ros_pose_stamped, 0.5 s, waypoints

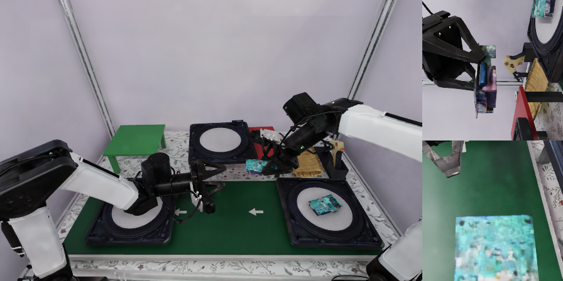R 267 -144 218, 8 62 -78, 99 -14 -2, 49. L 237 -13 199, 22 -98 -4, -4 3 -100, 63. Camera -200 -4 667, 80 3 -60, 2 -100 -2
right_pose: {position: {x: 0.2671, y: -0.1437, z: 0.2180}, orientation: {x: -0.715, y: -0.615, z: -0.245, w: 0.222}}
right_gripper: {position: 0.0493}
left_pose: {position: {x: 0.2367, y: -0.0134, z: 0.1985}, orientation: {x: -0.089, y: 0.716, z: -0.690, w: 0.066}}
left_gripper: {position: 0.0635}

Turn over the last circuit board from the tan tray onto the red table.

right_pose: {position: {x: 0.3436, y: -0.1688, z: 0.2114}, orientation: {x: -0.841, y: -0.430, z: -0.293, w: 0.151}}
right_gripper: {position: 0.0424}
left_pose: {position: {x: 0.2594, y: 0.0042, z: 0.1952}, orientation: {x: -0.244, y: 0.671, z: -0.659, w: 0.237}}
left_gripper: {position: 0.0644}
